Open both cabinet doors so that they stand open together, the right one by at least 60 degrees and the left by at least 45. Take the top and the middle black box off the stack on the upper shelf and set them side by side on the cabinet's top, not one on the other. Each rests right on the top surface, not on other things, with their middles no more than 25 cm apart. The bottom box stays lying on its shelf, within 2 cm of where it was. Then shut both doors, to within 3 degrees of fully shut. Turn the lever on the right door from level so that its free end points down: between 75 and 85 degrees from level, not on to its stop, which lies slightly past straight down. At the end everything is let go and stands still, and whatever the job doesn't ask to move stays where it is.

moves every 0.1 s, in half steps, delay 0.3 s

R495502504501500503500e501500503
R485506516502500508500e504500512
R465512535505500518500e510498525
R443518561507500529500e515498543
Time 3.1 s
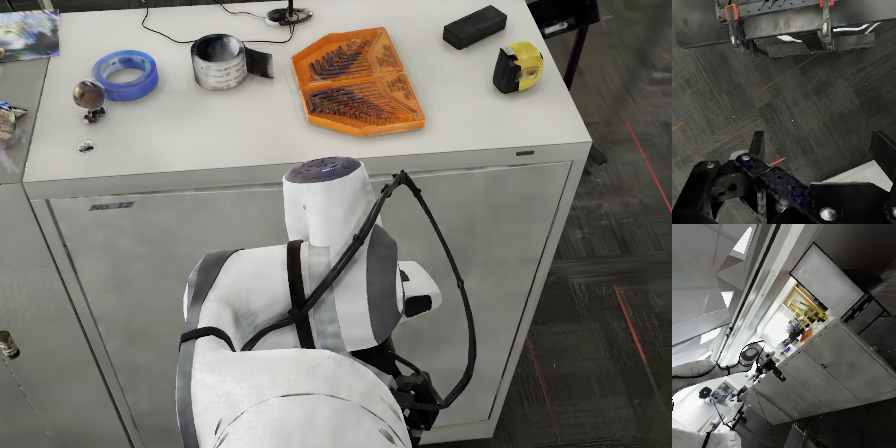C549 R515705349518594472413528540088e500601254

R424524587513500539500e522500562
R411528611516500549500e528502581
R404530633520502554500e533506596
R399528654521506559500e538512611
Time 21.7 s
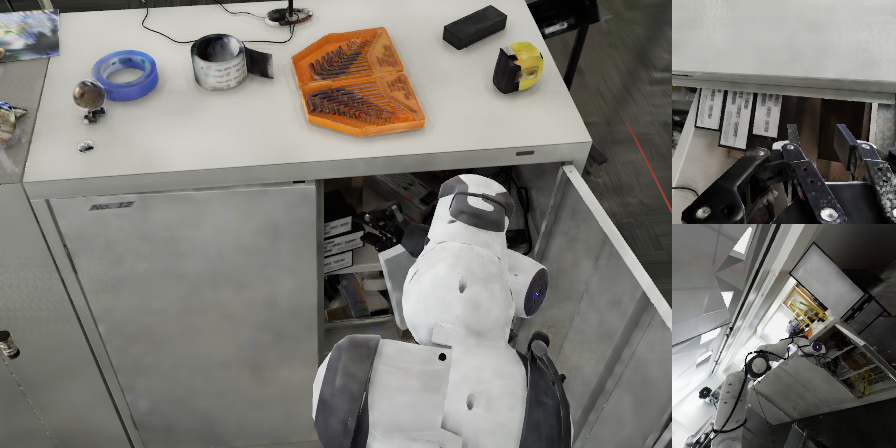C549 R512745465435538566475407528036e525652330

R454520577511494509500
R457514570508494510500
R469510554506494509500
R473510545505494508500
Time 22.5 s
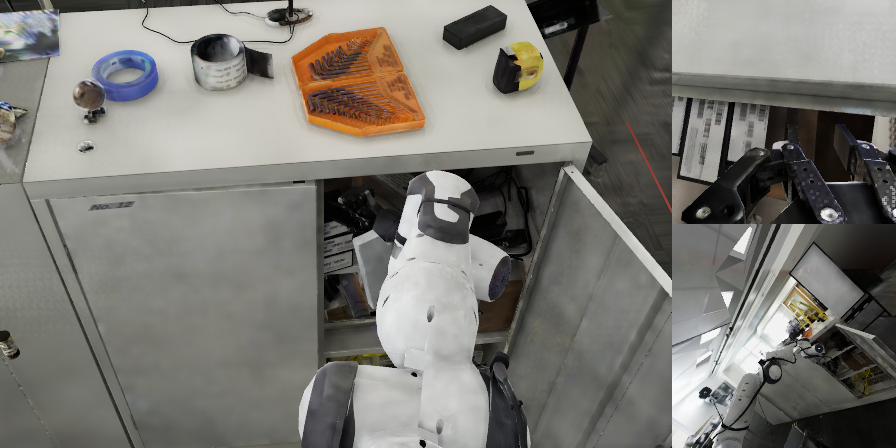C549 R501749480432530567478405521036e521672336

R477510521504490505500
R476510518501490506500
R476510518501490506500
R481510511502490504500
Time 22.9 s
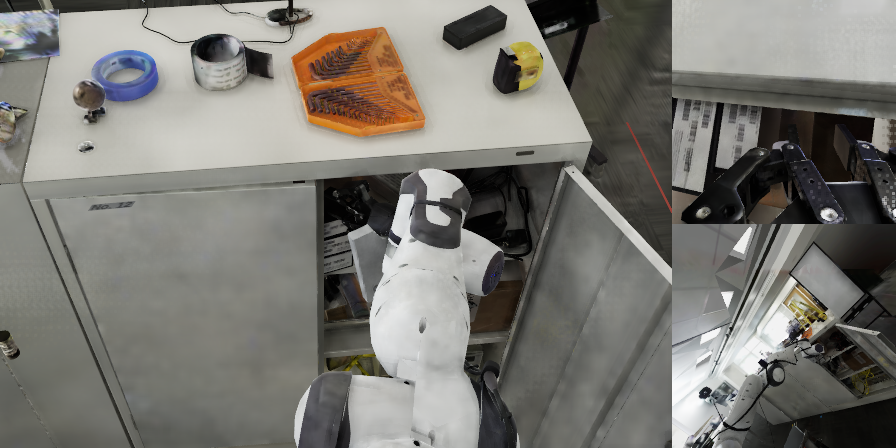C549 R499749483431529567479404519036e520677337

R484510506501492503500
R487510501501492503500
R488510500501492503500
R491508499501492503500
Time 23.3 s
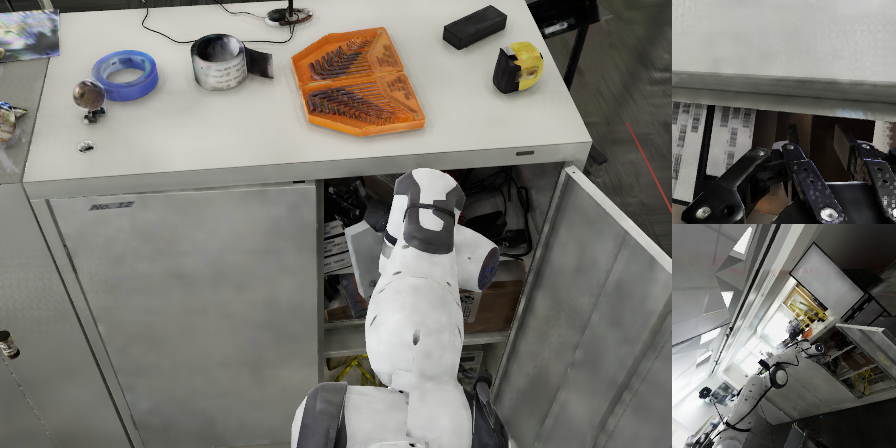C549 R497749486430527566480404518036e519683337

R489510498501492503500
R493506500500494500500
R495498504
R497486508
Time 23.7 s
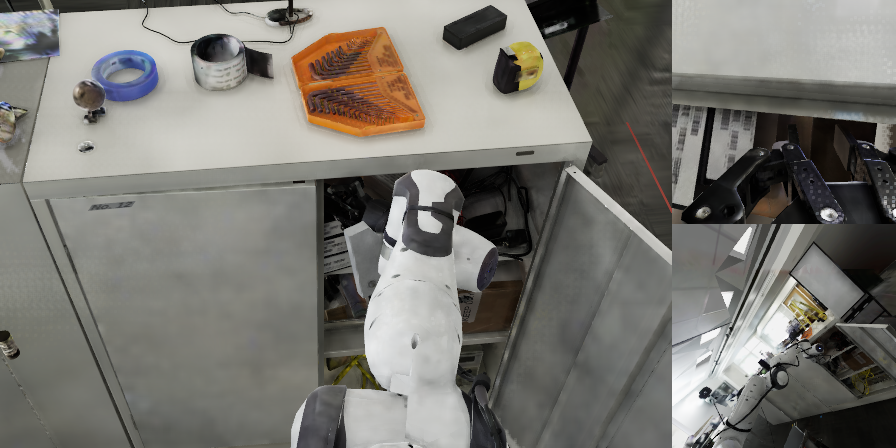C549 R496749486430527566480404518036e519684337

R499482509
R501484506
R503492502
R504500498
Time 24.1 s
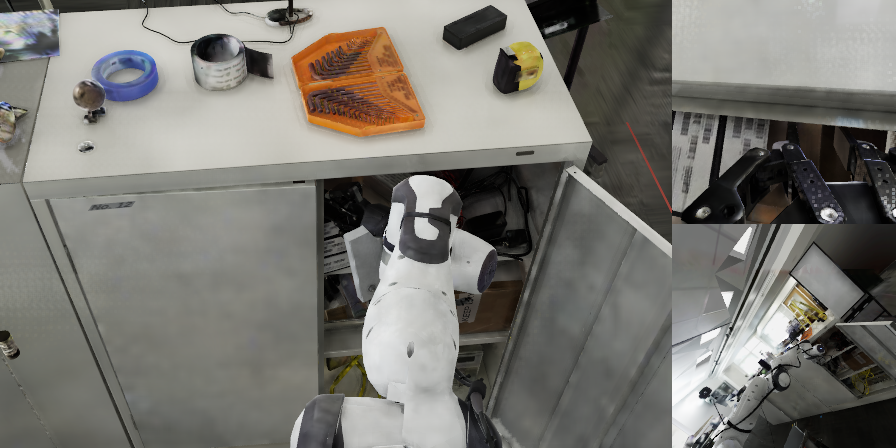C549 R495752485428527564480404518036e519688337

R504504498
R502504497
R502502497
hold
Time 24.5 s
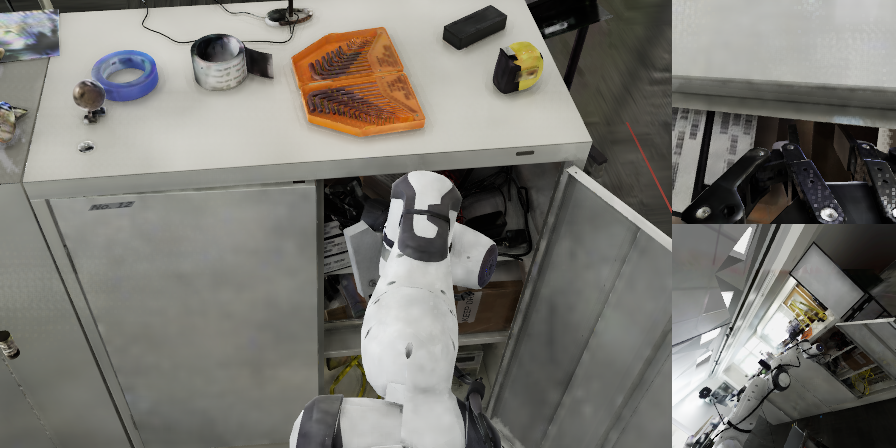C549 R495750486428526564480404517036e518688337

hold
hold
hold
hold
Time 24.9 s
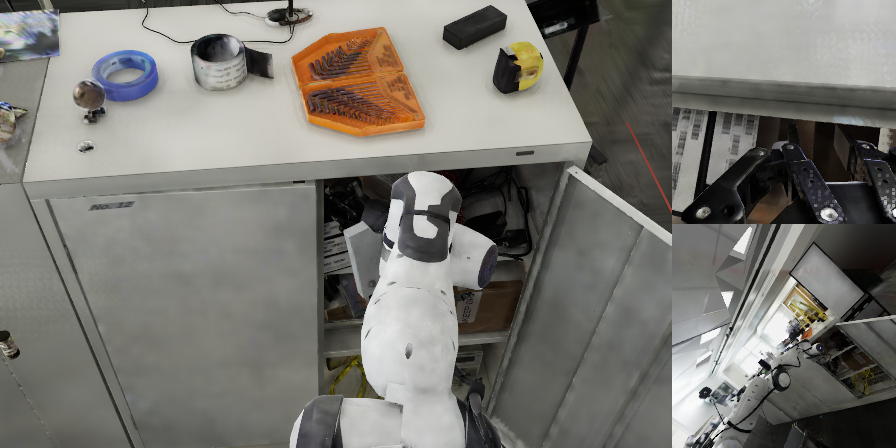C549 R495750486428527564480404517036e518688337

hold
hold
hold
R500496500
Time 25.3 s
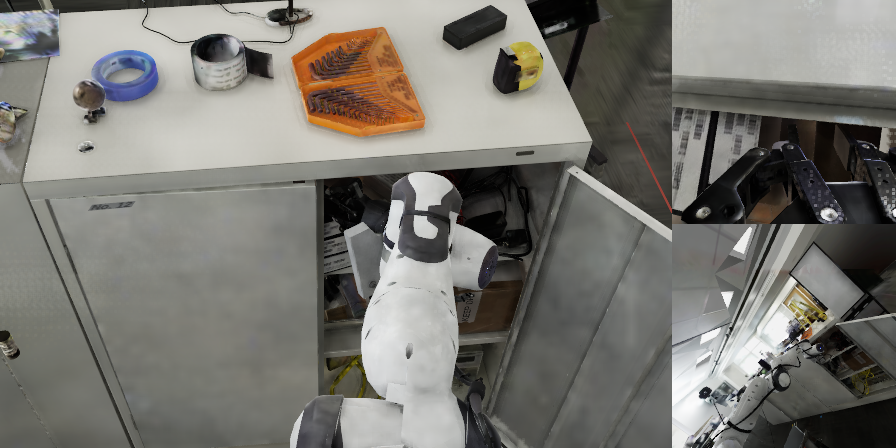C549 R495750486428527564480404518036e519688337

R500496500
R500496500
R498496499
hold
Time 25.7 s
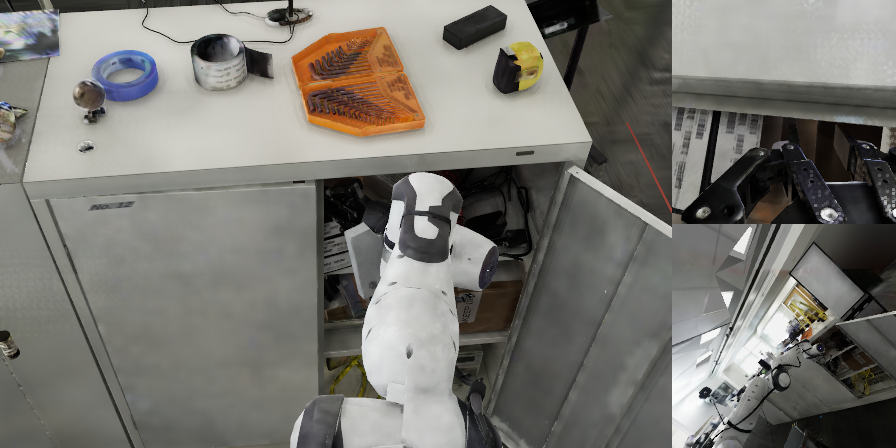C549 R495750486428527564480404518036e519688337

Re501506498
Re501508498
Re501510498
R502504501e500512500
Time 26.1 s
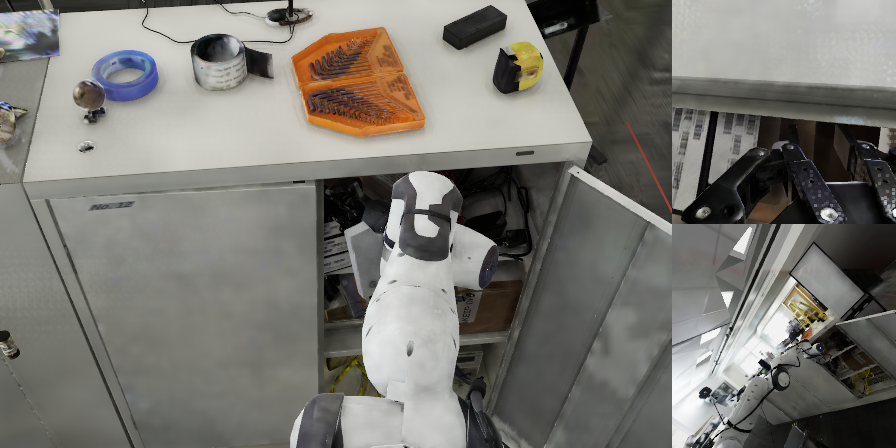C549 R495750486428527564480404518036e519687337

R502504501e500512500
hold
hold
R502502504
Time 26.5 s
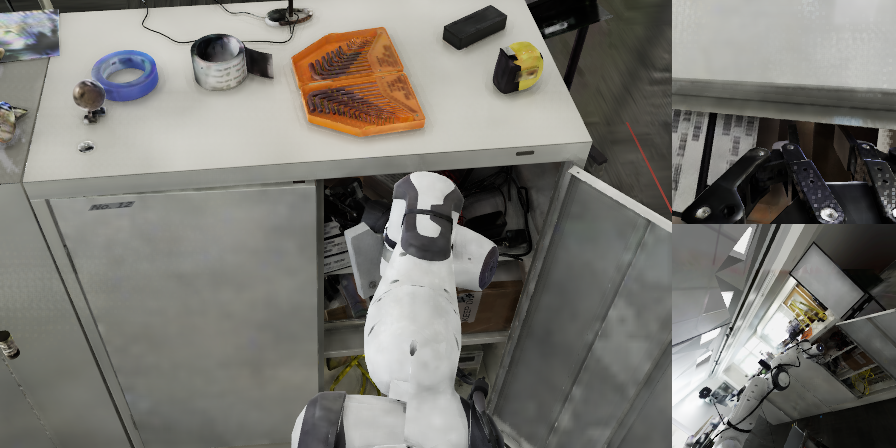C549 R495750486428526564480403517036e519687337

R502502504
R502502504
R502502504
hold
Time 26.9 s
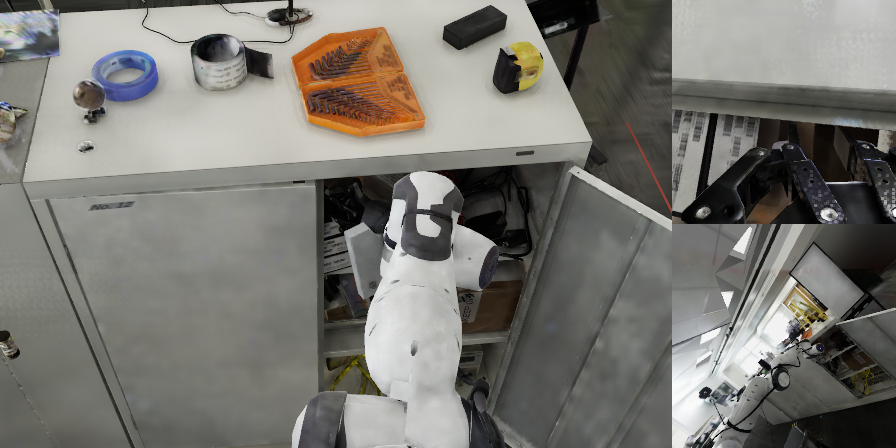C549 R495750486427526564480404517036e519687337

hold
hold
hold
hold
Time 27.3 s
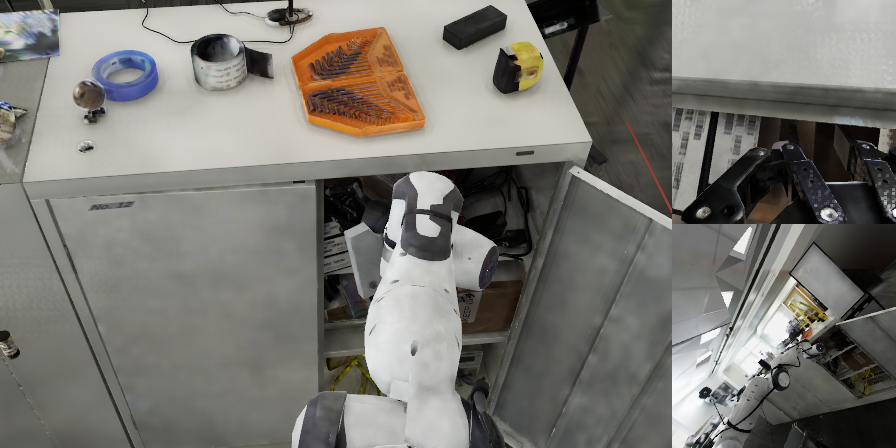C549 R495750486428527564480404518036e519687337

hold
hold
hold
hold
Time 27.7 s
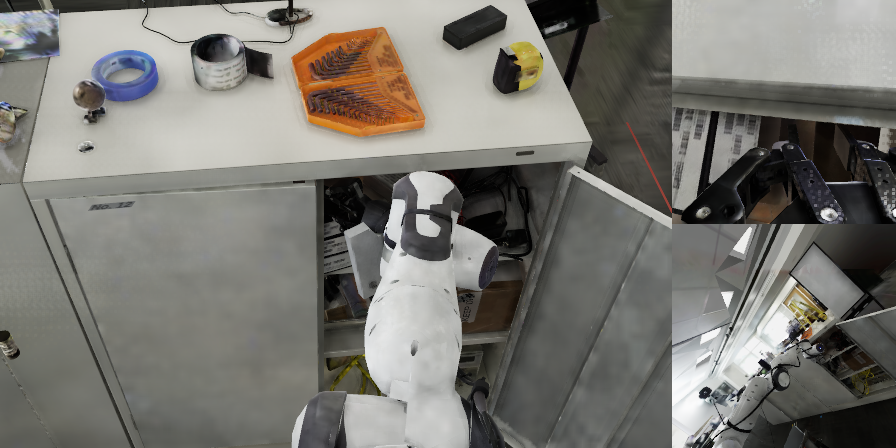C549 R495750486428527564480404518036e519687337

hold
hold
hold
hold
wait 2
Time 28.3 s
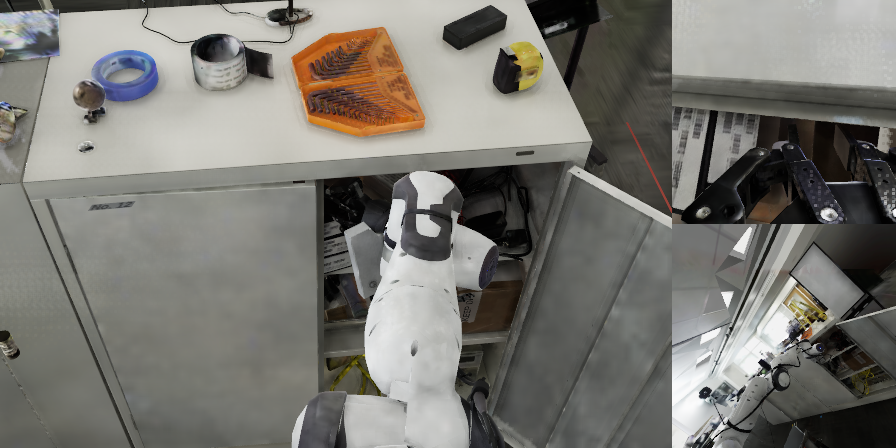C549 R495750486428527564480404517036e519687337

hold
hold
hold
R490496486
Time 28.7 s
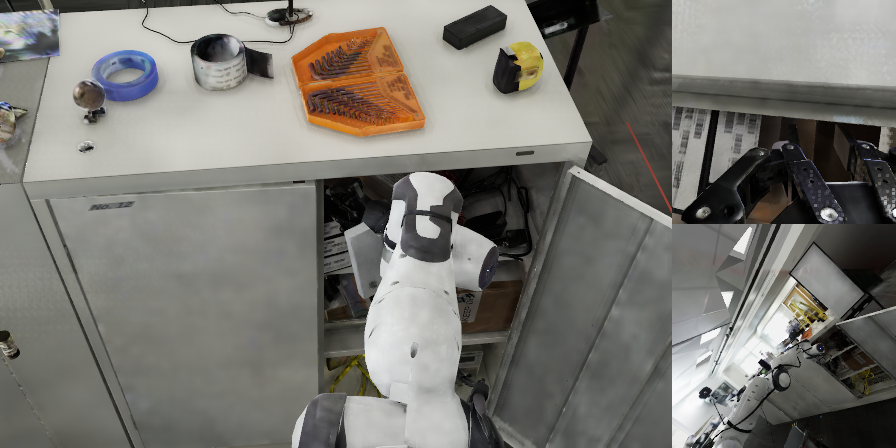C549 R495750486428527564480404517036e519688337

R481494474
R486490445
R494484417498500499500
R502478420
R504472400497498498500
R501468386
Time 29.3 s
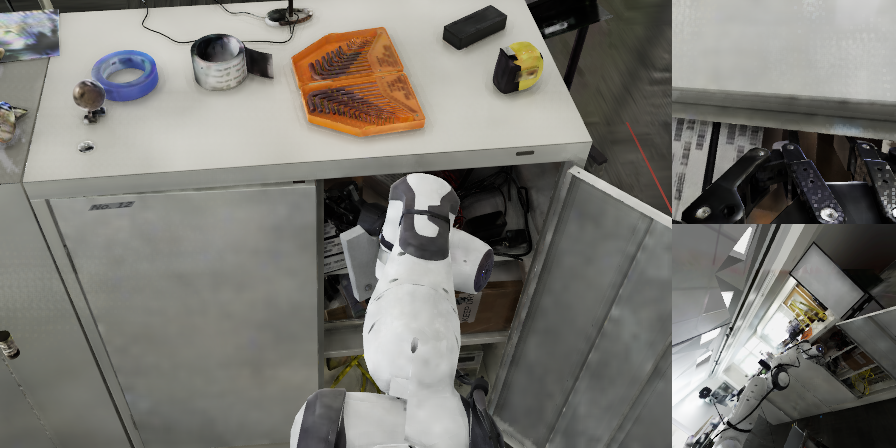C549 R493751485428526564480404518036e519684337

R498468372498498496500
R496470385
R492468380
R489466374498500499500
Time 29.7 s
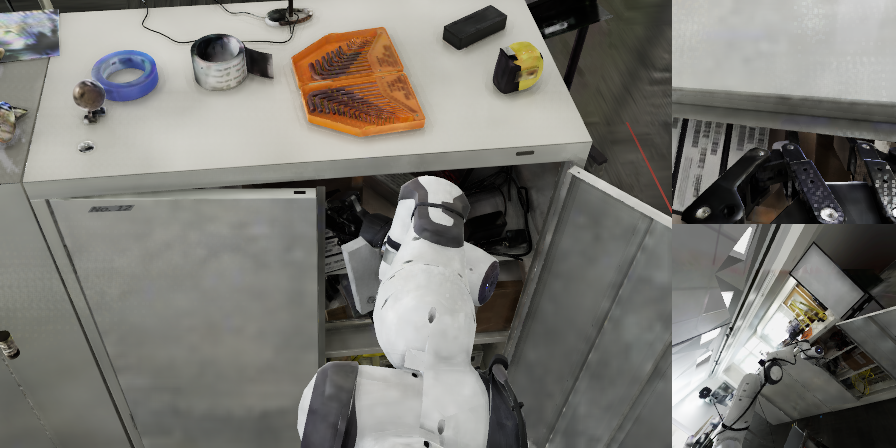C549 R494750477428528564479404519036e521670336

R486464364
R486466383498500499500
R481462380
R475460378501498498500
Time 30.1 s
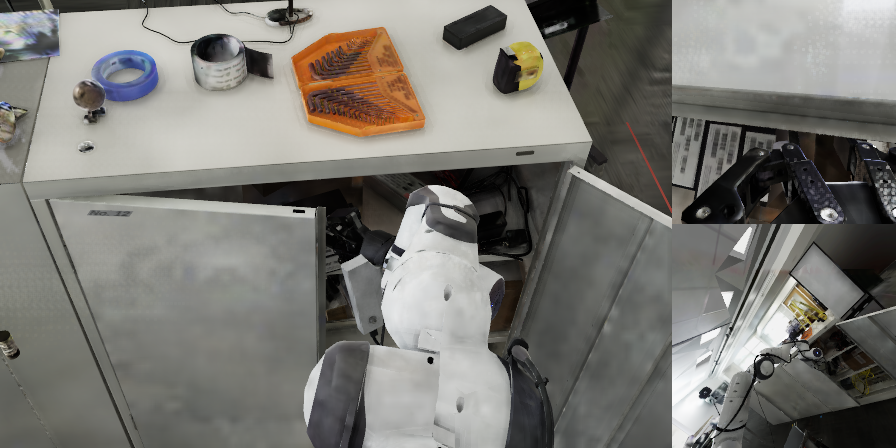C549 R494748465429530563478405520036e523656332

R470458370
R472460389
R466458387503498499500
R463454385
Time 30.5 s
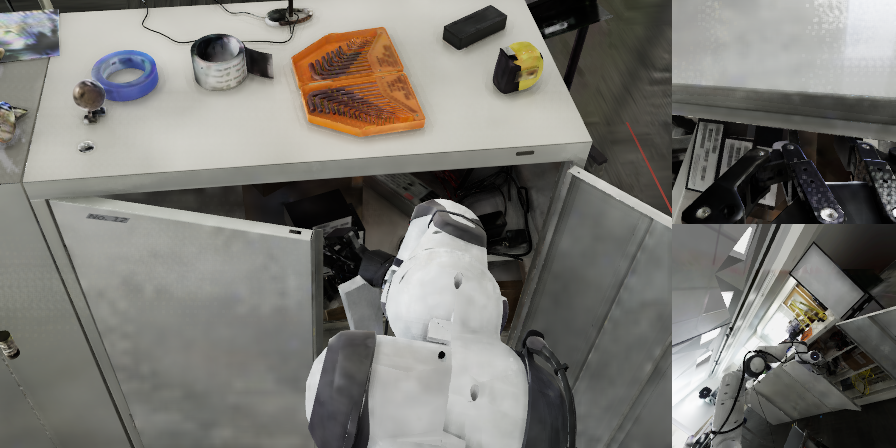C549 R494747453429532563477405522036e524646327

R458452377503500499500
R462454394
R456452392
R449450392503498499500
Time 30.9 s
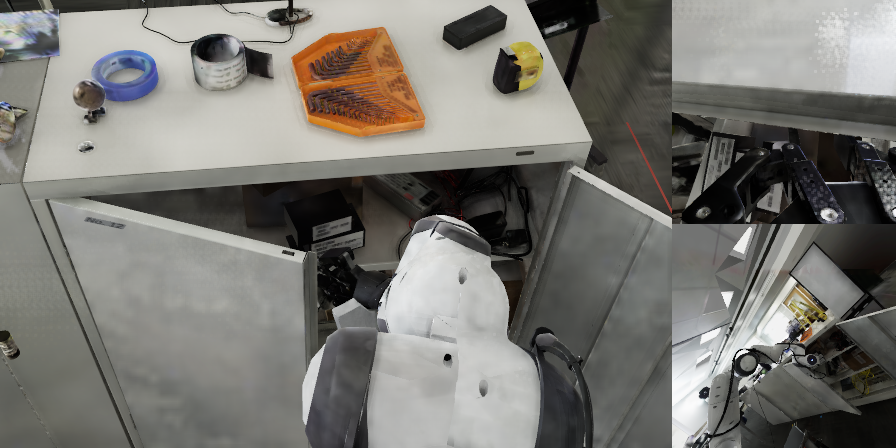C549 R492746441430534562475406524036e523637322

R443450386
R448452404
R442452402
R438450402506500499500
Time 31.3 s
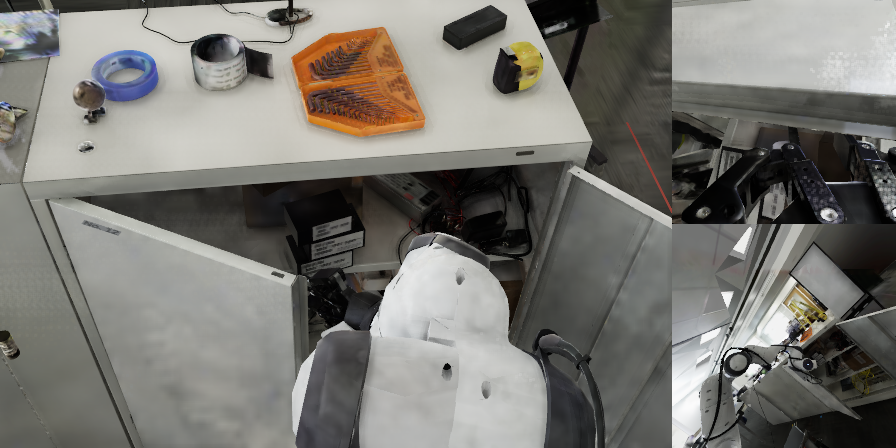C549 R489744431430536562474407525036e522630317

R432450396
R438452412
R433454413506498499500
R428456412
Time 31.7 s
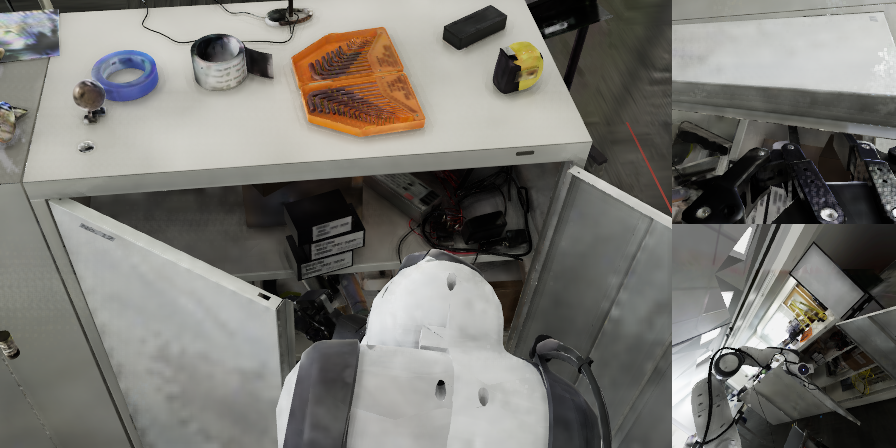C549 R484743418430537561473407526036e519623310

R423462406504498498500
R448472416
R459480413503502495500
R464482412502504494500
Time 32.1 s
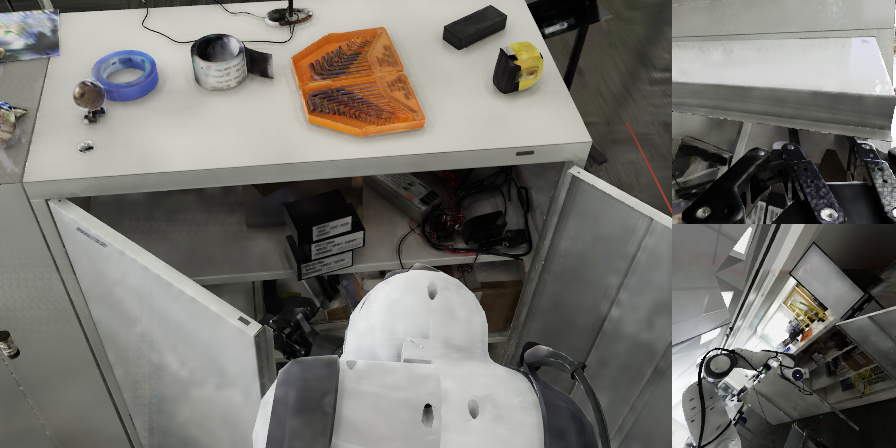C549 R475740409429537560473407526036e516617305

R474484426503506495500
R468484422503506492500
R463482421503506492500
R504488438503504492500
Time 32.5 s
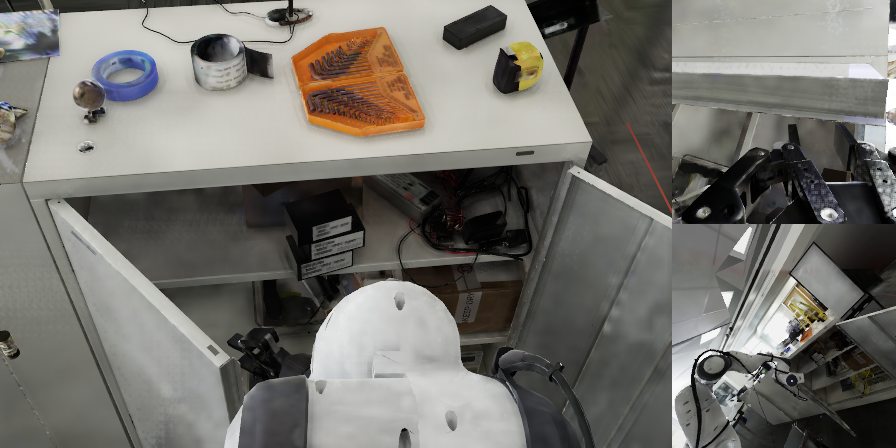C549 R466739399428537559473407526036e513614300

R549490458504504493500
R582492477503506495500
R597500501507508497540
R596506517509510501540
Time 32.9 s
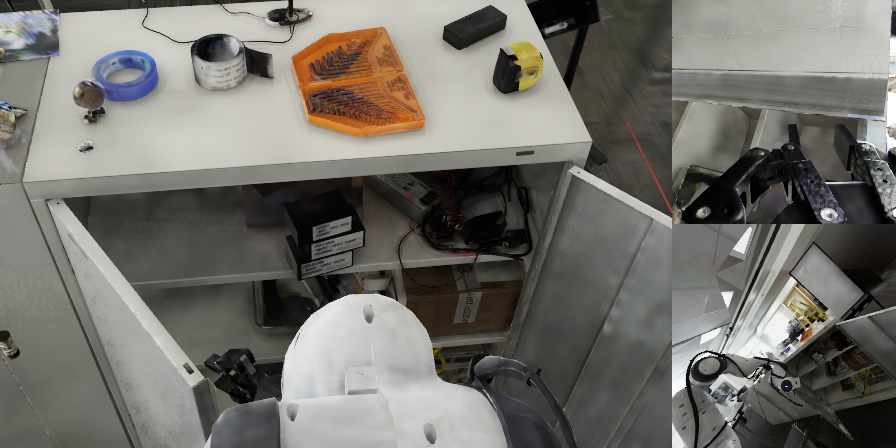C549 R460739392429539558472408527036e510611296

R588510529509510504538
R560508525508506505528
R541518543511510505519
R526524562514514507510
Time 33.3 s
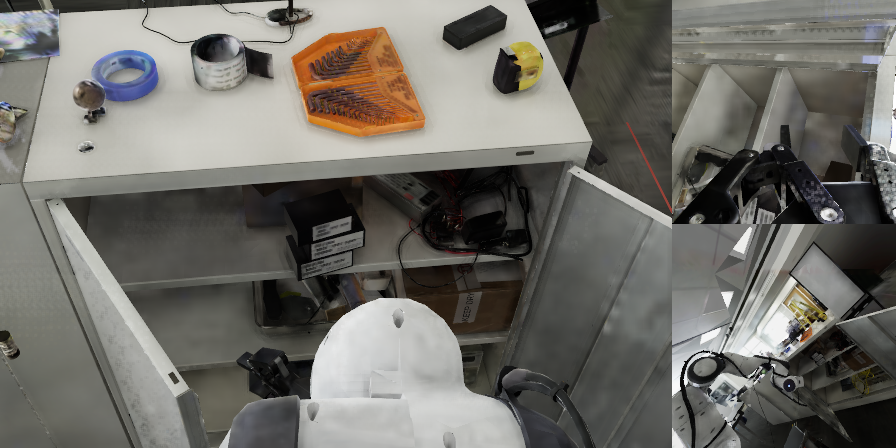C549 R473740393432541561471409528053e513611296

R521530581516518508500
R518526567514516507500
R519530573516518505500
R521530578516522505500
